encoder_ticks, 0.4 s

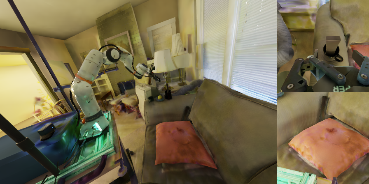R joints 22 45 1 -84 -63 140 -79, 779 225 509, 60 -36 -72, -54 -84 -2, 86. Camera 198 -647 797, 27 90 -34, 90 -36 -25
2293,2557,2064,1093,1337,3646,1150,86

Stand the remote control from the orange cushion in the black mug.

2292,2530,2069,1059,1335,3634,1148,86
